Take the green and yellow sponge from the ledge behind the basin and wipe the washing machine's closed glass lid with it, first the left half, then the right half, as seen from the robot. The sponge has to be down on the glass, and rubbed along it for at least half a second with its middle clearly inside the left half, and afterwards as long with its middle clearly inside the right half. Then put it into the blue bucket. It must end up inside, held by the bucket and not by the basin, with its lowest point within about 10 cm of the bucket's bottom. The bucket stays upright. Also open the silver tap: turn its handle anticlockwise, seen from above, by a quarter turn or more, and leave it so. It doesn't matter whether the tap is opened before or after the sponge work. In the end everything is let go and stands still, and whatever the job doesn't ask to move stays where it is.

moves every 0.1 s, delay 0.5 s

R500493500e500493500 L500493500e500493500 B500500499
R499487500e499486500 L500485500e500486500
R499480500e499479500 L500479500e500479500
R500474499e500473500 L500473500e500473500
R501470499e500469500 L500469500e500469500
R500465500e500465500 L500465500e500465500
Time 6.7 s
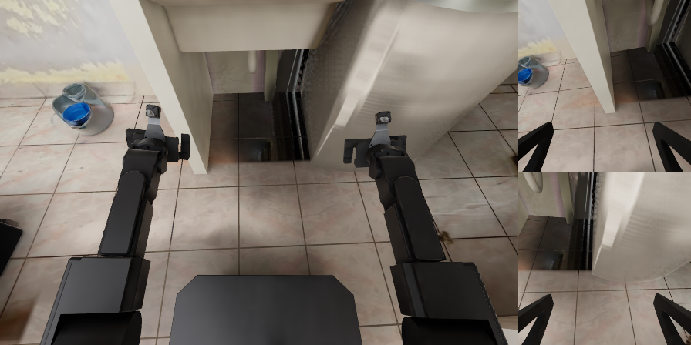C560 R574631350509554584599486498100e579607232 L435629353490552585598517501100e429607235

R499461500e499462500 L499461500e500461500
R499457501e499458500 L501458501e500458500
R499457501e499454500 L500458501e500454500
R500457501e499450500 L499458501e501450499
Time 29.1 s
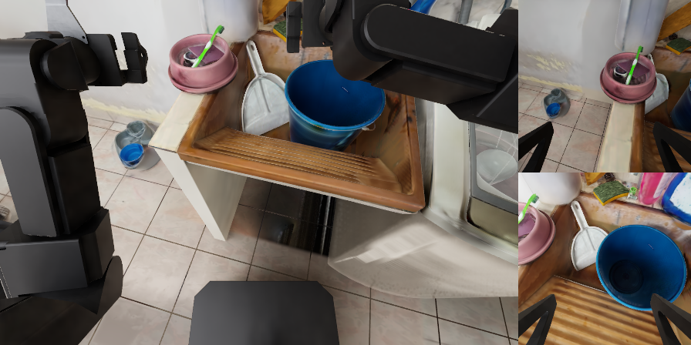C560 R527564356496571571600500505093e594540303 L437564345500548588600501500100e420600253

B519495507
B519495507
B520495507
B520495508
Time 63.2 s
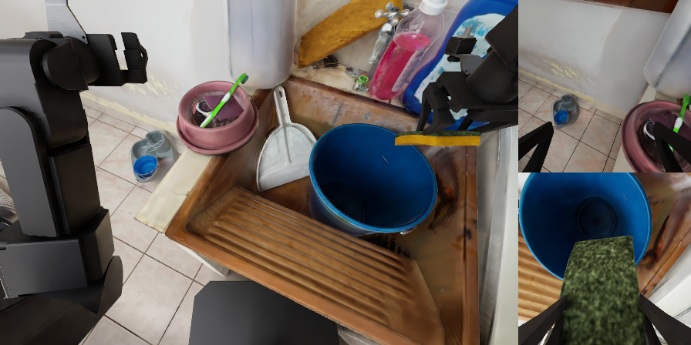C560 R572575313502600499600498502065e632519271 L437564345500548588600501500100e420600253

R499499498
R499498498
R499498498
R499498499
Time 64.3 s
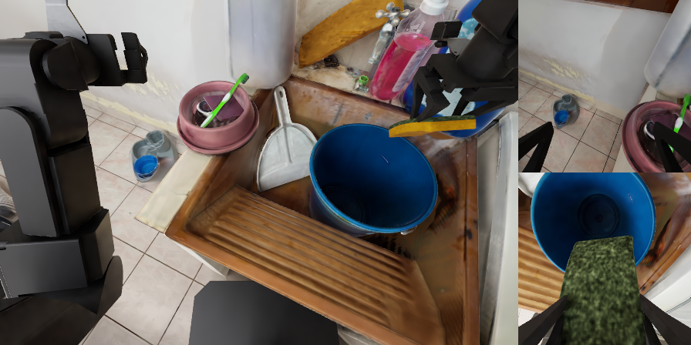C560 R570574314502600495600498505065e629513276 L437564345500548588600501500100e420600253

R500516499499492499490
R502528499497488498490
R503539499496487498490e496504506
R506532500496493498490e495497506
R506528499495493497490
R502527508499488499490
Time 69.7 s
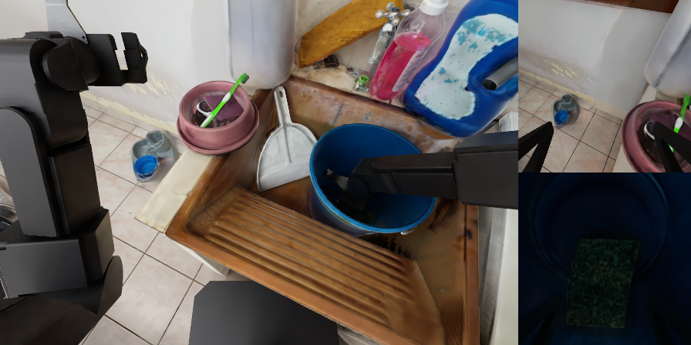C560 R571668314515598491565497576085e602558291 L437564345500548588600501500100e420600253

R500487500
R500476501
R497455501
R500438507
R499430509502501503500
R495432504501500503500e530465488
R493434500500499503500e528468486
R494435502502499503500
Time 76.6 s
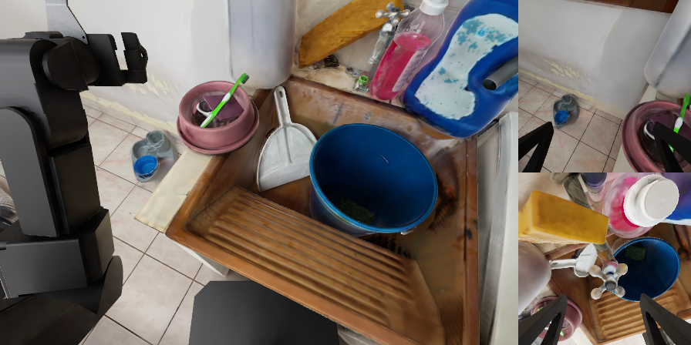C560 R563552372506600498569495428072e579488306 L437564345500548588600501500100e420600253

R499511495498500502491
R499509496498500502491
R498508496498500502500
R498508496
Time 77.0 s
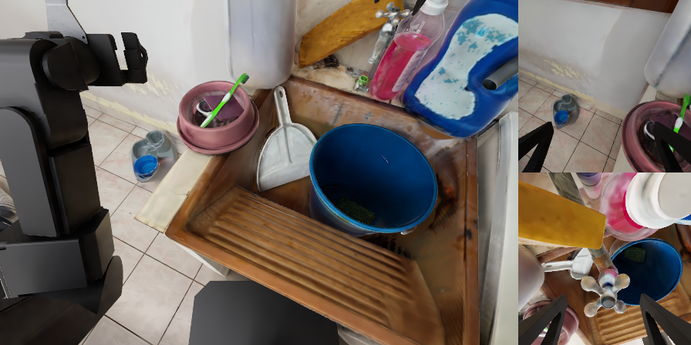C560 R563558371506600498570494428072e581492306 L437564345500548588600501500100e420600253

R498508496498499502500
R498508496498499502500
R499506496498500501482
R499502498499500501482
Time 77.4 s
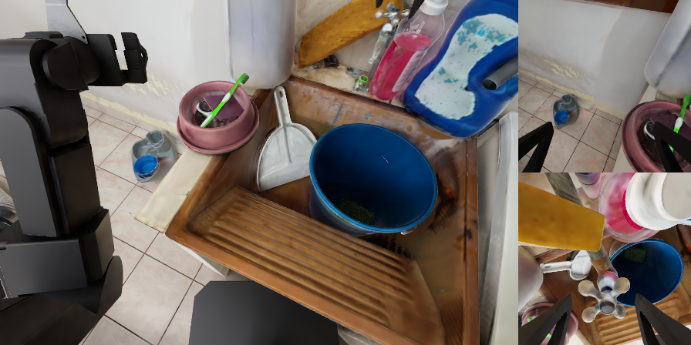C560 R564559371506600497569494428062e582494307 L437564345500548588600501500100e420600253

R499500500500500501492
hold
hold
hold
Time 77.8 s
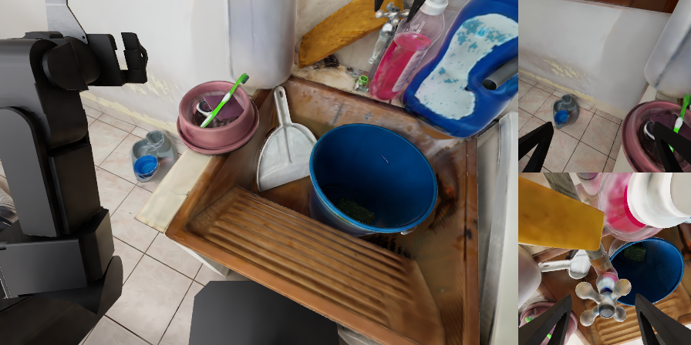C560 R563561370505600496570494429057e582494307 L437564345500548588600501500100e420600253

hold
R500499500499495500500
R500499500499490500500
R503498500500484499500
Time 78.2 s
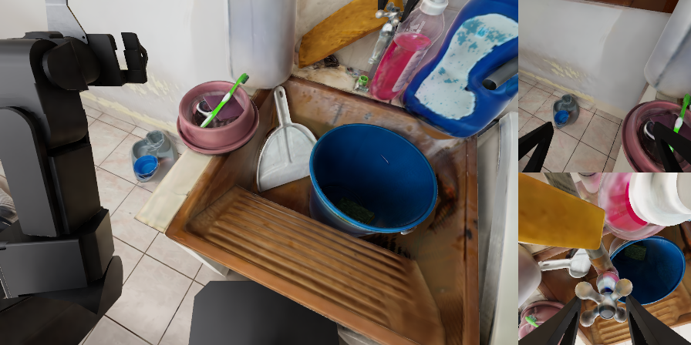C560 R563561370504600496570494429044e583495307 L437564345500548588600501500100e420600253

R504496500500479499500
R505495501501476498500
R505495501501473498500
R505495502501472499500
R505495502501473499500
R505494502501473498500
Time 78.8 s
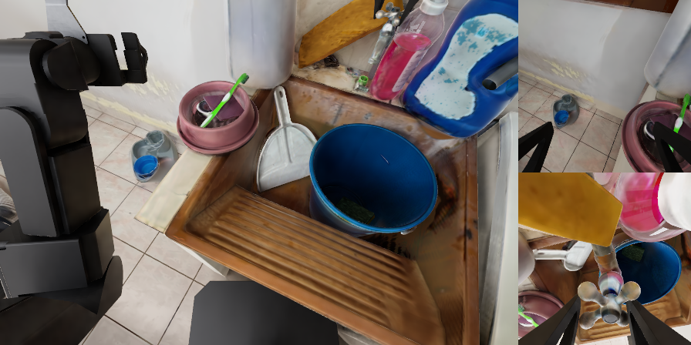C560 R562563369501600493584496446045e585494306 L437564345500548588600501500100e420600253

R504494502501473498500
R503493503501473499500
R503493503501473500500
R503493504501474500500
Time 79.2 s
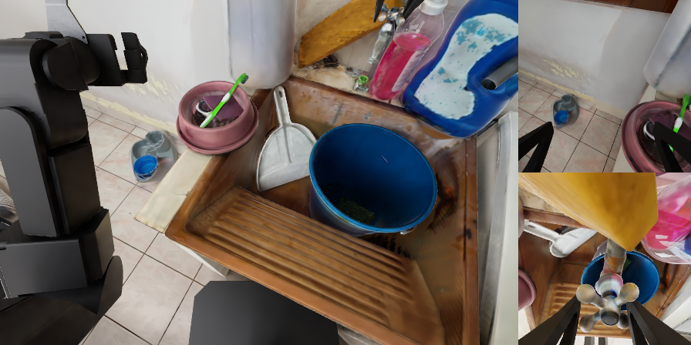C560 R562563369501600493599498485045e589493304 L437564345500548588600501500099e420600253

R503493505501474500500e498494499
R504493506502475500500e495494500
R504494506501475499500
R503493506501474499500
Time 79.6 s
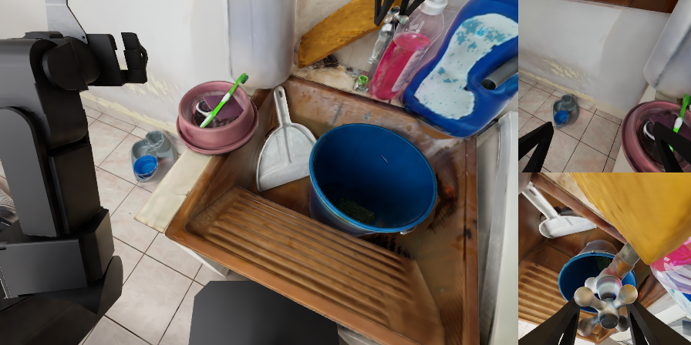C560 R562563368502600493598499522045e592494302 L437564345500548588600501500099e420600253

R502494508502474499500
R501495509501477500500
R501495509501480500500
R500496509502485499500
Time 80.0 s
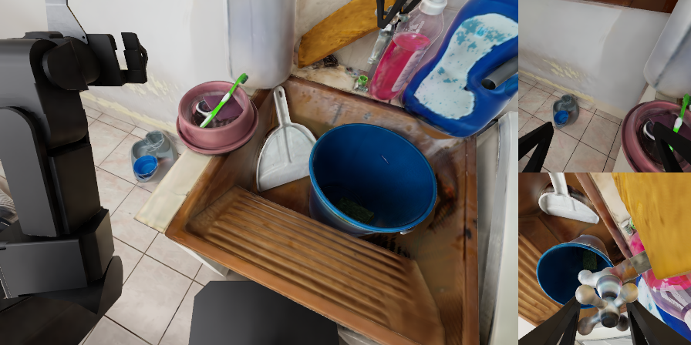C560 R563563367502600493580503560045e594494302 L437564345500548588600501500099e420600253

R500496509502490499500e484494505
R499496508502496499534e486493504
R501495507501500497534
R499491506502500498520
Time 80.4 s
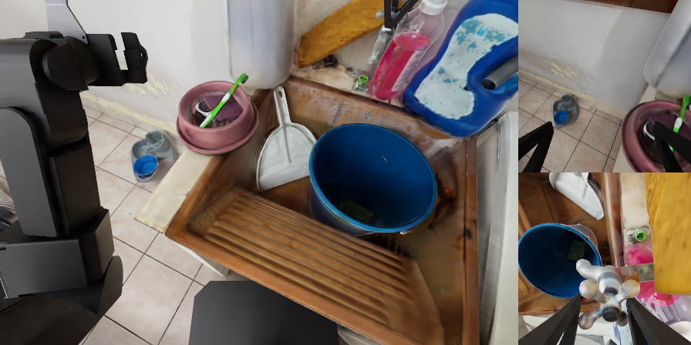C560 R563562367502600493550505586045e592495303 L437564345500548588600501500099e420600253

R500491506502501498500
R499491505
R499491505
R499492505
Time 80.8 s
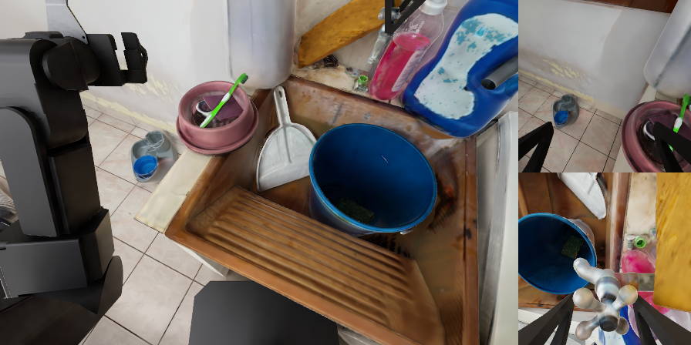C560 R563564368502600493538506592075e589496304 L437564345500548588600501500099e420600253

R500488504
R500486503
R498477503
R497471503
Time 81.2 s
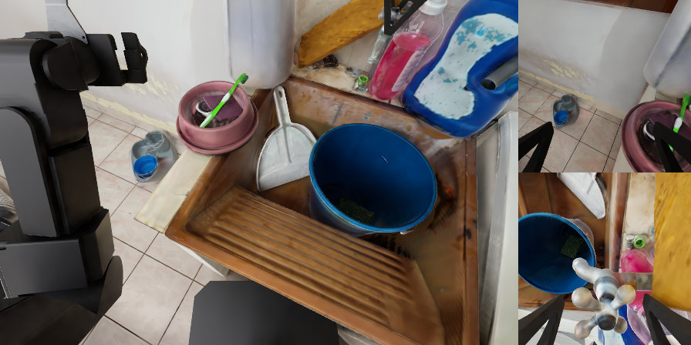C560 R563563368503600494538505592078e589495305 L437564345500548588600501500099e420600253

R496469505
R496471505
R497479504
R501485503
